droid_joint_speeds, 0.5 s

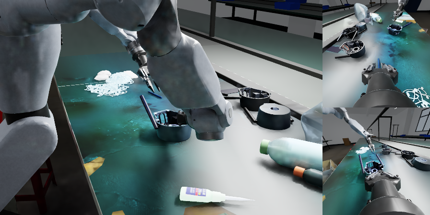R joints -140 -32 62 92 76 29 -37, 456 -142 85, 24 87 -42, 96 -27 0, 0. L joints 143 34 -63 -64 -72 -24 52, 520 324 28, 17 -68 -71, -97 -24 -1, 28. Camera 26 -1044 509, 33 87 -36, 94 -35 0

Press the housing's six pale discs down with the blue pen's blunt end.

[0.00, 0.00, 0.00, 0.00, 0.00, 0.00, 0.00, 1.00, 0.08, 0.04, -0.02, -0.02, 0.00, 0.00, -0.13, 0.70]
